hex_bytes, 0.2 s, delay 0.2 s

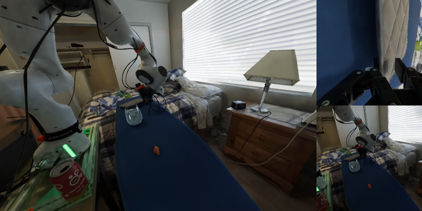R -145 256 792, -50 63 60, -39 -78 49, 30. Camera 289, -4 38 92, 99 11 0

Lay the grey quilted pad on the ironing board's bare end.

8008008007FE8067FA944
